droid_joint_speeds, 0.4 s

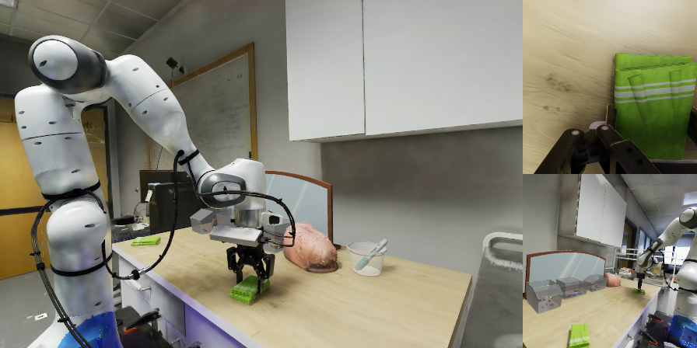R joints -14 -12 -19 -155 -7 143 -41, 333 -206 19, -2 1 -100, -24 97 2, 64. Camera -133 -703 352, 72 69 -4, 69 -72 -3

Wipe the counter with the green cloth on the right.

[0.01, 0.23, -0.17, 0.25, 0.10, -0.02, -0.25, 0.39]
